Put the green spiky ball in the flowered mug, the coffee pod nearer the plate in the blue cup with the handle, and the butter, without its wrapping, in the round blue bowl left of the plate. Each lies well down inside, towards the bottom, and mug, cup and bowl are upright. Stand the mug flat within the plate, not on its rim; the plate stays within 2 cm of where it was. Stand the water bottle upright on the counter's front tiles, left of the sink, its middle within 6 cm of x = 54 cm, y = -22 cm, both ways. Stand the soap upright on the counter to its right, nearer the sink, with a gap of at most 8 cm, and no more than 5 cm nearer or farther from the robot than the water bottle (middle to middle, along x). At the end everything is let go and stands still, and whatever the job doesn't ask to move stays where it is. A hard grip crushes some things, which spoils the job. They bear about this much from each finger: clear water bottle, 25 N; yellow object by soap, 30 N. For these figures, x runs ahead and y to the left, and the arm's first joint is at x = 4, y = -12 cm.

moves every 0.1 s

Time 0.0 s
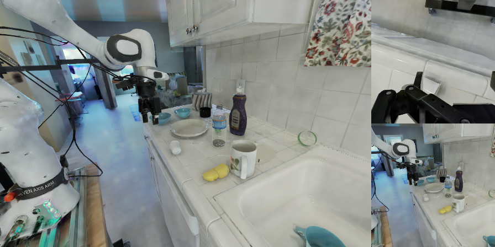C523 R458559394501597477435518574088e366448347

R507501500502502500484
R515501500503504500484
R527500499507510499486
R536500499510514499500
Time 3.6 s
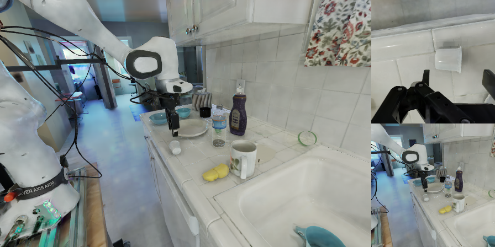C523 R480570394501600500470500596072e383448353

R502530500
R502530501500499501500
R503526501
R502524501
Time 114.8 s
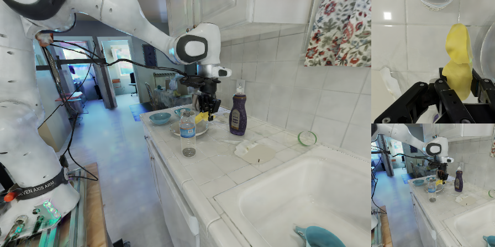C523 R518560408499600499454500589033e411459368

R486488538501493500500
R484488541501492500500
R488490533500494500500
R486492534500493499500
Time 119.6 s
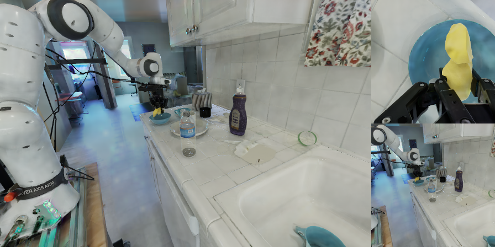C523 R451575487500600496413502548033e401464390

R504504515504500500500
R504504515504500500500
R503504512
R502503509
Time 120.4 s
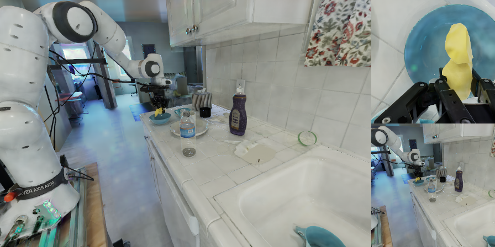C523 R452577491500600500413500549033e403466392

R498499499
R498499499
R498499498
R498499498
R499499498
R499499498
R499499498
R499499498
R499499498
R499499498
R499499498
R499499498
R499499498
R499508497
R500515497
R500516498
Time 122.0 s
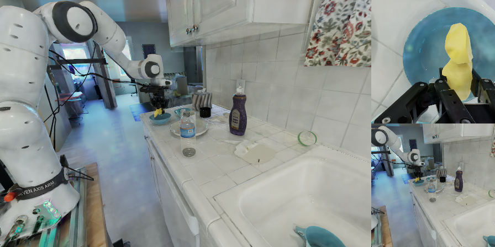C523 R451578490499600499413500549033e403466392

R502518500
R503519502
R504519504
R505519504
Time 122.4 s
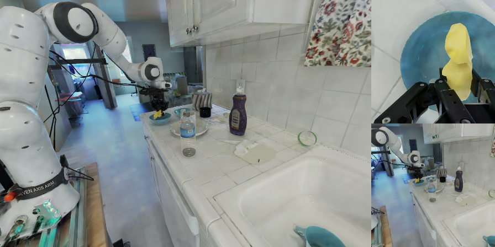C523 R451581489499600499413499549033e403466392

R505518505
R505514505
R506514505
R506514504
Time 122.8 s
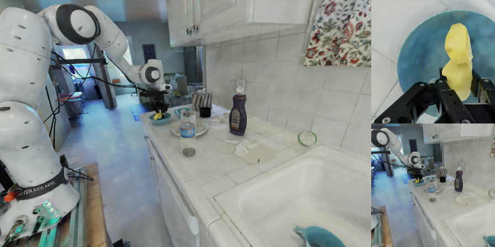C523 R450584490498600499413499549033e404467393

R506514504
R506513504
R506510504
R506508504
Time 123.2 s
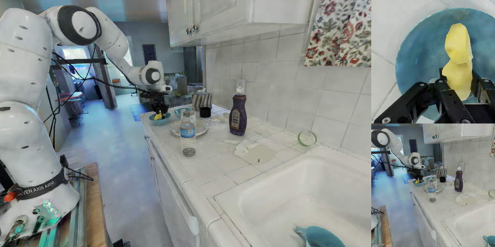C523 R450586490498600499413499549033e404467393

R506507503
R506507503
R506507503
R505507503
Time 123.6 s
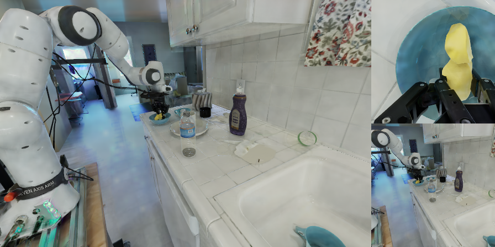C523 R451586490498600500413499549033e405468394

R504505502
R503503502
R502500502
R501499502
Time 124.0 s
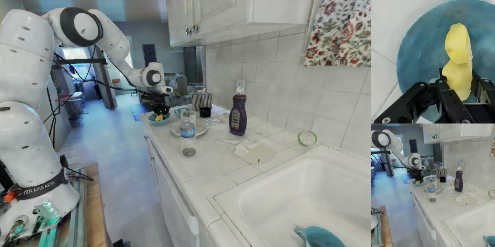C523 R452588490499600500412499548033e405468394

R500498503
R500499502
hold
hold
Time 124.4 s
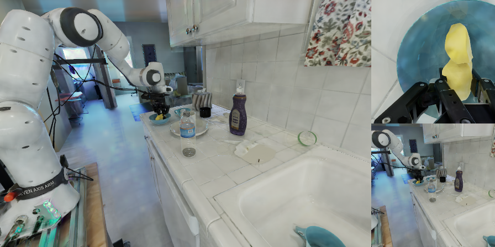C523 R452587491500600500412500548033e405468394

hold
hold
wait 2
R499499499499500500529
R499499499499500500529
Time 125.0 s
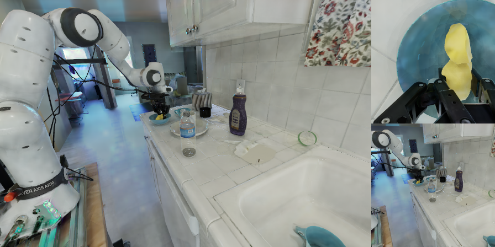C523 R452588491500600500413500549040e405469395

R499499499499500500527
R499499499499500500518
R500491498499500500508
R500483498
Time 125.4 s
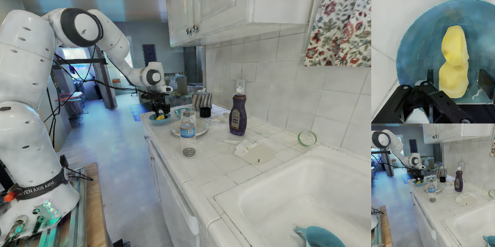C523 R452587491500600499413500549062e405468395

R501472498
R501462497
R509455491502501499500
R518452484504502499500
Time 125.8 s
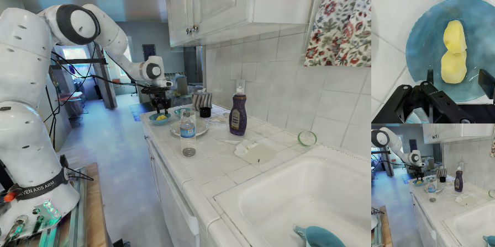C523 R454578491502600500413502549062e404466392

R531452474506504498500
R541453466507505498500
R540461463507505498500
R534468463507504498500
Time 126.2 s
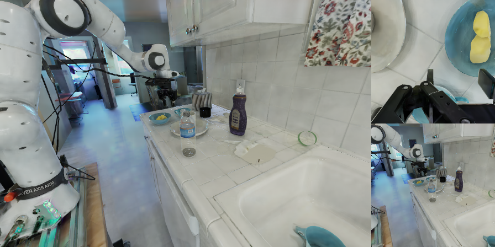C523 R469564484506600504417503556062e402462386

R528475466508504498500
R515484476507502499500
R516486477508502498500
R520487477508502497500
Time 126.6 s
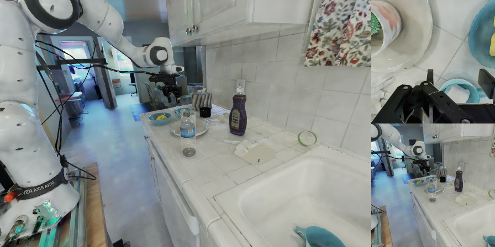C523 R477558477509599508420503560062e401459381

R526485474509503496500
R519488478508502497500
R521487477508502497500
R522487476509502496500
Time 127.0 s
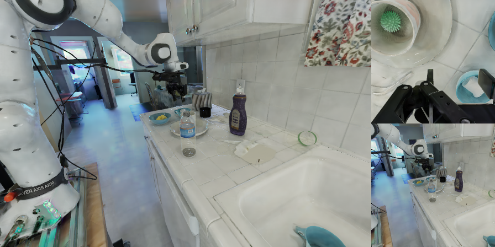C523 R486555471513598512423502564062e401457377

R527485473510503495500
R520489477508502496500
R521489475508503495500
R523488476508503494500
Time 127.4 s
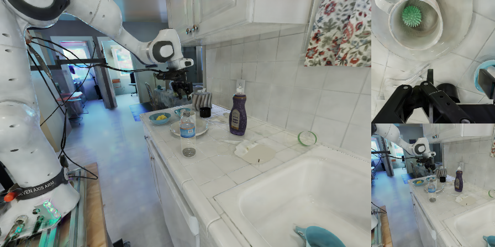C523 R495551464518597517427502569062e400456374

R527487473509504493500
R520490478508502495500
R521490476508502495500
R523489475508503494500
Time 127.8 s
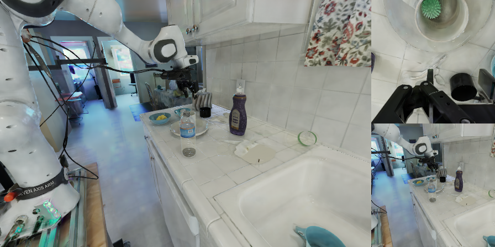C523 R504548458524595521431501572062e400455371

R529487472508504493500
R521490477506502494500
R522490476506502494500
R524489476507503494500
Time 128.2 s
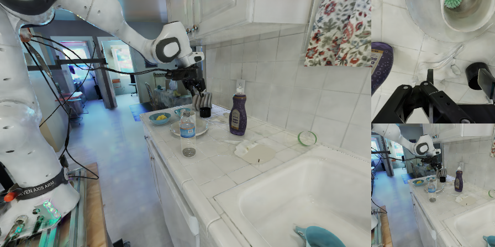C523 R513545452530592524435501576062e400455369

R529488473508504493500
R522491478506502494500
R523491477506502494500
R526490477506502493500
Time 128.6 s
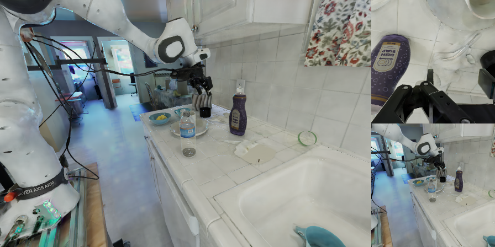C523 R521542445536589527439501579062e401455368

R531489474506503492500
R525492478505502494500
R527493478504502494500
R531493479505502494500
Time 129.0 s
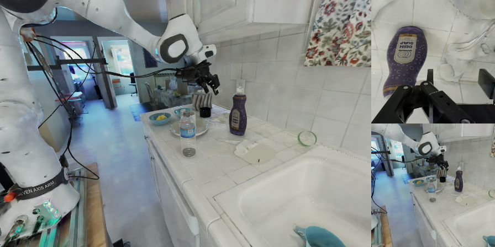C523 R529539438541587528443500582062e402455366

R536492478505503493500
R540493477505502493500
R539494479504502493500
R535496483503501494500
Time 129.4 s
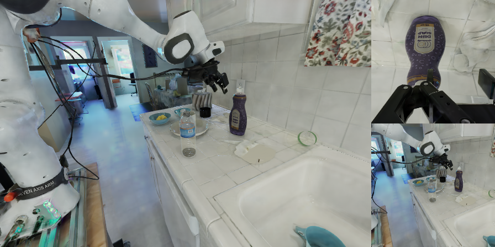C523 R539536431546584529447500585062e405456366

R527497489502500495500
R523498493502500496500
R520498494502499496500
R519499494502499496500
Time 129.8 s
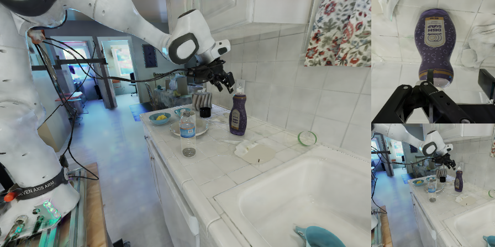C523 R544536429548583529448500585062e408457366

R518499493502499496500
R517499494502499496500
R514500495502499497500
R514501496502499497500
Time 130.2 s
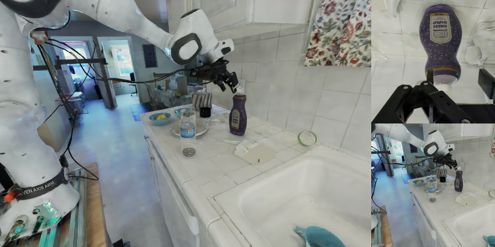C523 R547536427549582530448500586062e409458366

R514502497502499497500
R513503497502499497500
R511502498501499497500
R509501498501499497500
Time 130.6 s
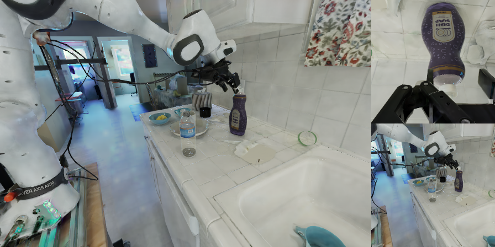C523 R549536427549582530449500586062e411459367

R507500499501499497500
R507500498501499497500
R506500498501499497500
R505501498
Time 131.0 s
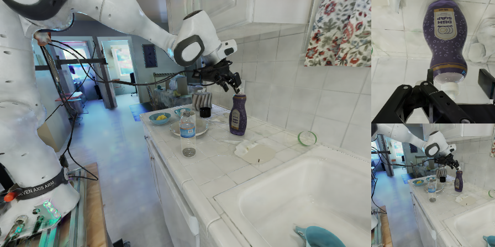C523 R550536427551581530449500586062e411459367

R502501499
hold
R499500502
R498500501
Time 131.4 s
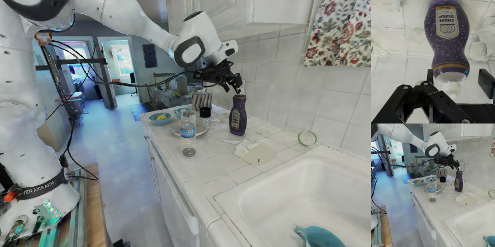C523 R551536427551580531448500585062e412459367

hold
hold
hold
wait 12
R499499500500500500526
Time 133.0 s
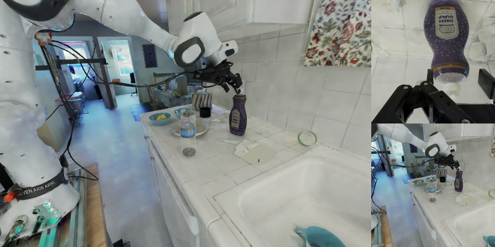C523 R551537427551580531448500585063e412459367

R499499500500500500526
R502504502500500500524
R505510505500500500514
R512520509500500500505
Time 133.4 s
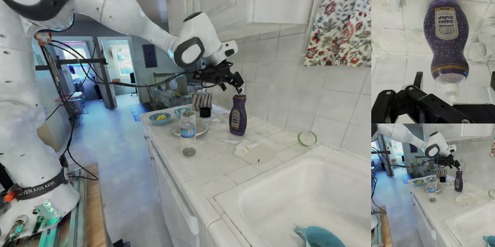C523 R551537427551580531448500585088e412459367

R518528513
R519526512
R523526513
R524522513
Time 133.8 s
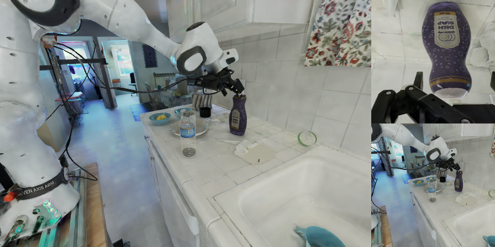C523 R553544428551580531448501585088e416462369

R524519513
R522515512
R520513511
R519512511
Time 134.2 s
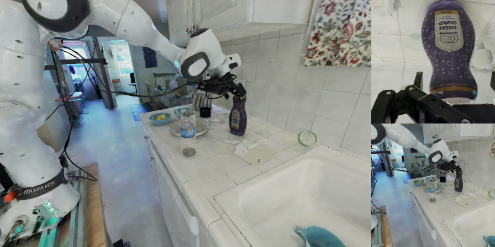C523 R556549430551580530448501585088e419465370

R518511510
R517511510
R516510509
R515510509
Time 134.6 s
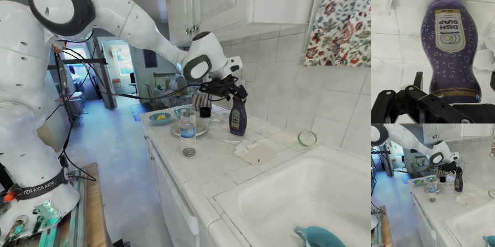C523 R558551431551580531448501585088e421467371

R515510509
R514508508
R513507507
R512505507
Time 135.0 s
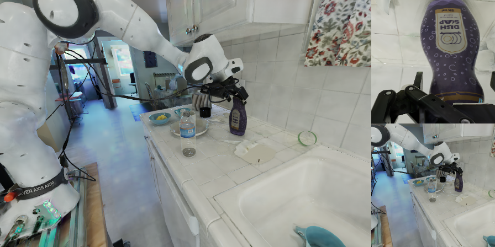C523 R559552432551580531448501585088e423468372

R511504506
R510503506
R509503506
R508504505
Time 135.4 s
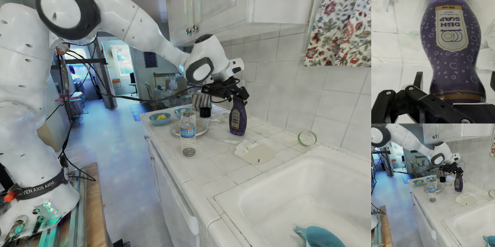C523 R560553433551580531448501585088e424469372

R506503504
R504502502
hold
hold
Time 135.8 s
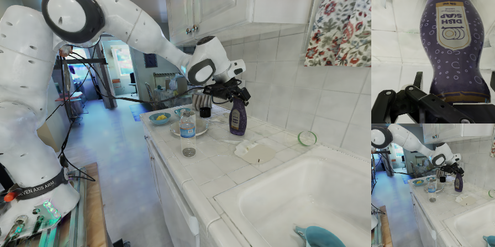C523 R562554434552580531448500585088e425471373

R498499499
R497499499
R497500499
R497500499
R497500499
R497500499
R497500499
R497500499
R497500499
R497500499
R497500499
R497500499
R497500499
R497499499
R498499499
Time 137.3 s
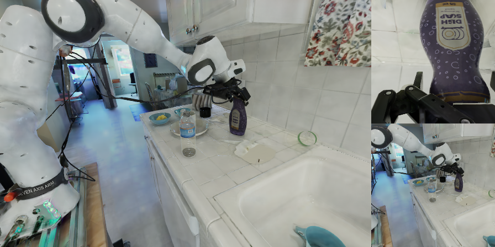C523 R561553434551580531448500585088e425470373

hold
hold
hold
hold
hold
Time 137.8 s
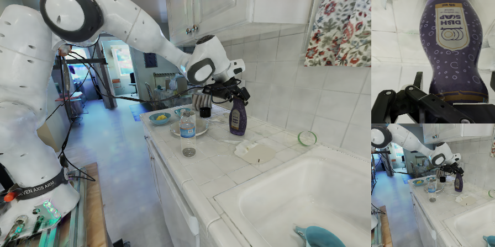C523 R561553433551580531448500585088e425470373

R501500500500500500460
R501500500500500500460
R501500500500500500460
R501500500500500500460
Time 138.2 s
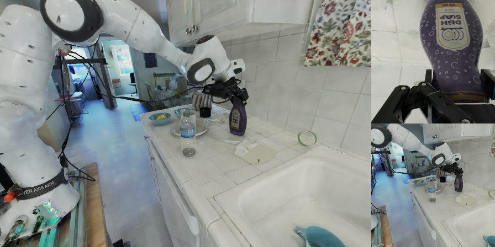C523 R561553433551580531448500585064e425470373

R501500500500500500460
R501502500500500500460
R501502500500500500460
R501502500500500500460
